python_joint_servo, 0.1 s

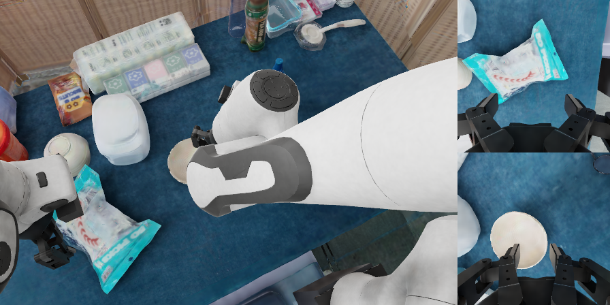R joints 44 -4 -21 -159 30 170 -11, 415 -91 117, 21 21 -95, -62 -73 -30, 40. L joints -24 -30 20 -157 12 127 29, 358 217 225, -1 0 -100, -100 -1 1, 85. Camera 136 4 836, 35 -16 -92, -42 -91 0
right.servo_j([0.770, -0.062, -0.362, -2.769, 0.529, 2.973, -0.185])
right.gripper.move(0.040)
left.servo_j([-0.427, -0.528, 0.342, -2.737, 0.214, 2.218, 0.513])
left.gripper.move(0.085)

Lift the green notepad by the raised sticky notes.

right.servo_j([0.585, -0.216, -0.360, -2.855, 0.171, 2.822, -0.107])
right.gripper.move(0.044)
